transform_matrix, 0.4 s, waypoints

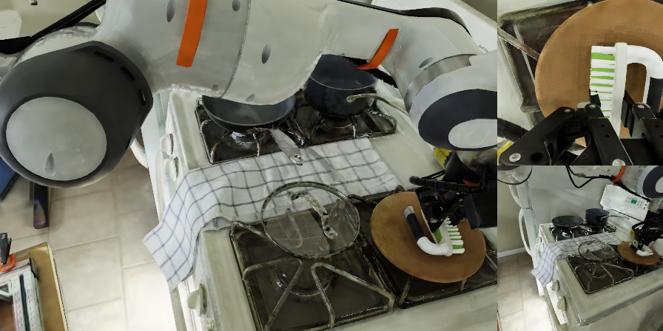R 743 -154 73, 5 10 -99, -93 37 -1, 24. Camera 273 -395 603, 32 65 -69, 90 -44 0
matrix: -0.369 -0.928 0.050 0.743 -0.923 0.372 0.096 -0.154 -0.108 -0.010 -0.994 0.073; gripper: 0.024

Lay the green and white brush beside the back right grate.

matrix: -0.368 -0.929 0.037 0.743 -0.924 0.370 0.100 -0.153 -0.107 0.003 -0.994 0.069; gripper: 0.000
